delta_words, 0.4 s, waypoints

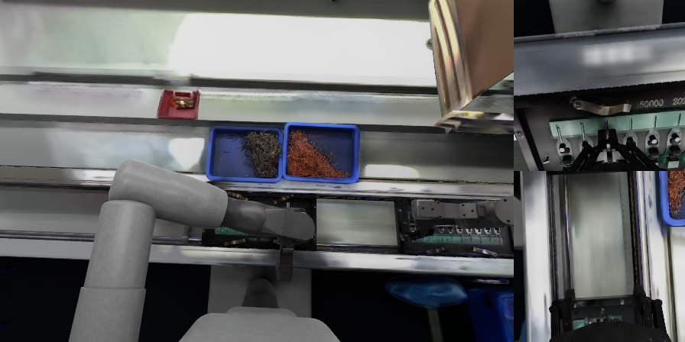R 393 807 62, -48 88 2, 4 0 100, 71. L 67 908 38, 0 100 0, -100 0 5, 4. Camera 917, -1 97 24, 100 1 0

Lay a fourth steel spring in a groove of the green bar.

R right 0 tipaway 0 open 1 L left 25 up 43 away 44 cw 1 open 6
